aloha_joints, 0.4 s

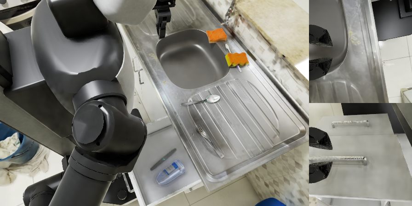R joints 60 -38 55 -104 47 50 -51, -77 -206 -110, 76 0 -65, 65 0 76, 25. L joints -74 66 -80 -105 -19 -61 -85, 351 296 101, -2 10 -99, 20 98 9, 22. Camera 23 -383 819, 19 43 -89, 91 -40 0
[-1.288, 1.157, -1.396, -1.827, -0.335, -1.066, -1.483, 0.24, 1.041, -0.657, 0.962, -1.806, 0.818, 0.879, -0.885, 0.27]

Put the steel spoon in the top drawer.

[-1.288, 1.157, -1.396, -1.827, -0.335, -1.066, -1.483, 0.25, 1.118, -1.132, 1.084, -2.241, 1.145, 0.999, -0.576, 0.64]
